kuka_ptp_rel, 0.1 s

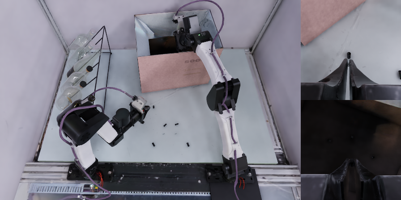R joints 18 143 150 -49 -6 -4, 589 -99 182, 68 32 -66, 42 -91 -1, 8. L joints -40 103 17 75 0 0, 302 54 63, 76 -63 -17, -64 -77 0, 3. Camera -183 9 954, 51 3 -86, 2 -100 -3

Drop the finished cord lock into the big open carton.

R: PTP_REL {A1 0.02, A2 -0.41, A3 -0.90, A4 0.49, A5 0.01, A6 0.01}
R: GRIP(3.1)
L: GRIP(0.0)
